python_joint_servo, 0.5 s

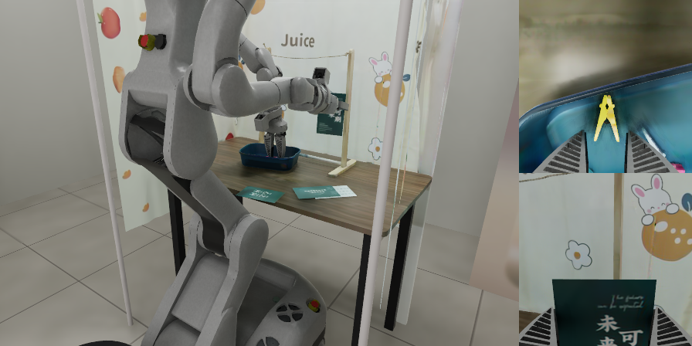R joints -110 3 -1 -130 -6 -15 11, 497 -166 283, 95 16 -26, 17 -99 0, 98. L joints -6 15 126 -61 31 -25 -36, 522 74 42, 14 -3 -99, 5 100 -2, 40. Camera -693 -689 516, 77 54 -35, 57 -82 0
right.servo_j([-1.912, 0.050, -0.022, -2.269, -0.101, -0.267, 0.200])
right.gripper.move(0.098)
left.servo_j([-0.107, 0.267, 2.200, -1.070, 0.536, -0.440, -0.622])
left.gripper.move(0.040)

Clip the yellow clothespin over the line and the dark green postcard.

right.gripper.move(0.095)
left.servo_j([-0.072, 0.232, 2.205, -0.996, 0.546, -0.453, -0.593])
left.gripper.move(0.042)
